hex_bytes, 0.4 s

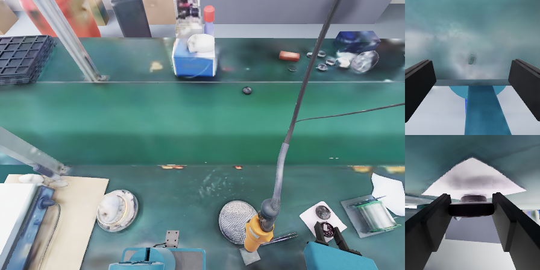R 325 591 46, 23 55 80, -96 0 27, 39. L -75 543 -18, 0 100 1, 100 0 -1, 72. Camera 617, -2 86 51, 100 2 0

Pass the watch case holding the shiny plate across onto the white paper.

81B80581F801800801902800800800800800800019
